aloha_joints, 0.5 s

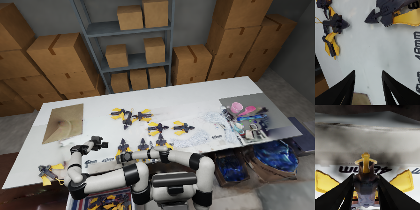R joints -32 -44 -97 -39 -64 -7 -67, 301 349 38, 32 8 -94, -17 98 2, 34. L joints -46 98 -58 -86 -5 -38 -27, 378 495 229, 49 -21 -85, -83 17 -52, 42. Camera -109 60 1234, 63 -2 -77, -7 -100 -2
[-0.808, 1.705, -1.016, -1.497, -0.095, -0.666, -0.464, 0.47, -0.556, -0.766, -1.697, -0.672, -1.122, -0.129, -1.174, 0.38]

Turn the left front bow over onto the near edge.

[-0.808, 1.705, -1.016, -1.497, -0.095, -0.666, -0.464, 0.48, -0.517, -0.773, -1.689, -0.641, -1.148, -0.143, -1.165, 0.54]
